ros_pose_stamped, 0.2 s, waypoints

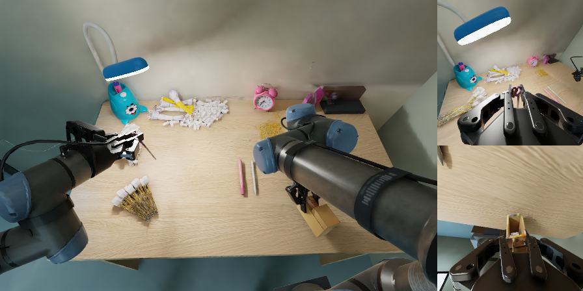R 269 -393 76, -61 -11 -79, 17 -99 0, 39. L 515 87 247, 68 -57 -46, -60 -79 11, 22. Camera 104 -62 775, 53 -12 -84, -20 -98 1
right_pose: {position: {x: 0.2690, y: -0.3934, z: 0.0761}, orientation: {x: 0.941, y: 0.079, z: -0.326, w: 0.029}}
right_gripper: {position: 0.0391}
left_pose: {position: {x: 0.5146, y: 0.0871, z: 0.2466}, orientation: {x: 0.818, y: -0.244, z: 0.478, w: 0.207}}
left_gripper: {position: 0.0217}

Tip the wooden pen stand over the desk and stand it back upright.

right_pose: {position: {x: 0.2691, y: -0.3937, z: 0.0726}, orientation: {x: 0.909, y: 0.077, z: -0.409, w: 0.034}}
right_gripper: {position: 0.0000}
left_pose: {position: {x: 0.5145, y: 0.0871, z: 0.2466}, orientation: {x: 0.818, y: -0.245, z: 0.478, w: 0.208}}
left_gripper: {position: 0.0000}
